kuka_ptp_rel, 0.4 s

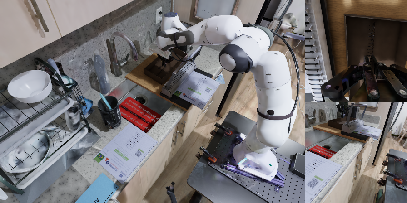R joints -2 30 -17 -91 9 126 68, 681 -199 270, 7 -2 -100, 100 -2 7, 9. Camera 157 654 1074, 38 -52 -77, -81 -59 0

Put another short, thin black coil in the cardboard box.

PTP_REL {A1 -0.30, A2 3.49, A3 0.36, A4 -1.03, A5 1.58, A6 4.21, A7 -1.05}
GRIP(0.0)
